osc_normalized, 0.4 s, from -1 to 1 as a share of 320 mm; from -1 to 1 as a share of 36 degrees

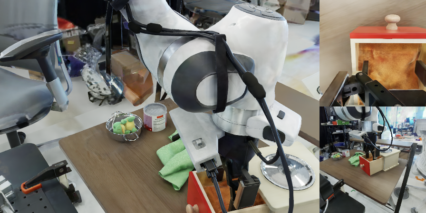R 567 -139 79, -3 1 -100, 32 95 0, 74. Camera 235 -422 546, 46 70 -54, 84 -55 0

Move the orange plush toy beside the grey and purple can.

[0.001, 0.000, -0.020, -0.003, -0.003, 0.001, -0.69]
